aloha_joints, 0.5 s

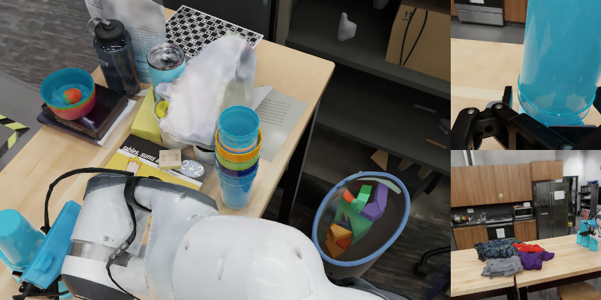R joints -84 37 53 -116 118 160 16, 331 614 115, -3 91 -41, 100 3 0, 88. Camera 145 159 910, 54 20 -82, 35 -94 0
[-1.464, 0.644, 0.933, -2.028, 2.053, 2.794, 0.285, 0.99]

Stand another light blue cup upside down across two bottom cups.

[-1.721, 0.406, 1.078, -2.252, 2.023, 2.691, 0.348, 1.00]
